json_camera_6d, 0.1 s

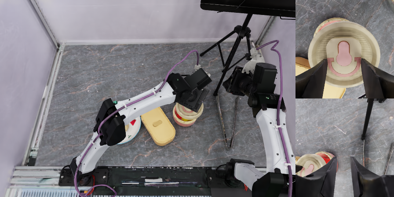R 320 -61 880, -16 -44 88, 96 12 24, 25. L 177 25 938, 35 9 93, 82 45 -36, 54. Camera 969, -3 -49 -87
{"right": {"position": [0.320, -0.061, 0.880], "rotation": [0.213, -0.891, -0.401, 0.964, 0.123, 0.237], "gripper": 0.025}, "left": {"position": [0.177, 0.025, 0.938], "rotation": [0.452, -0.888, -0.082, 0.819, 0.449, -0.357], "gripper": 0.054}}

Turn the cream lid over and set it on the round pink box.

{"right": {"position": [0.320, -0.061, 0.880], "rotation": [0.212, -0.891, -0.400, 0.964, 0.124, 0.235], "gripper": 0.024}, "left": {"position": [0.171, 0.026, 0.958], "rotation": [0.464, -0.881, -0.092, 0.830, 0.469, -0.300], "gripper": 0.048}}
